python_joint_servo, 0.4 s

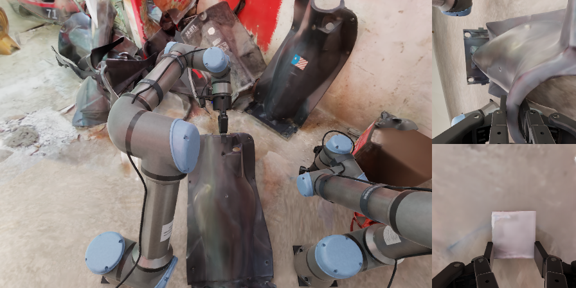R joints -76 -86 -146 -37 90 36, 331 -398 11, -1 0 -100, -37 -93 0, 49. L joints -107 -125 -63 -136 73 -104, 402 -3 230, -82 -6 -57, 57 5 -82, 17. Camera -134 40 980, 57 -2 -82, 1 -100 3
right.servo_j([-1.320, -1.508, -2.553, -0.651, 1.575, 0.620])
right.gripper.move(0.049)
left.servo_j([-1.875, -2.183, -1.095, -2.372, 1.266, -1.811])
left.gripper.move(0.017)

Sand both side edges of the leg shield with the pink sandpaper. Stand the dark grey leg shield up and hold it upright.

right.servo_j([-1.317, -1.451, -2.531, -0.730, 1.575, 0.623])
right.gripper.move(0.038)
left.servo_j([-1.873, -2.177, -1.067, -2.405, 1.265, -1.811])
left.gripper.move(0.000)
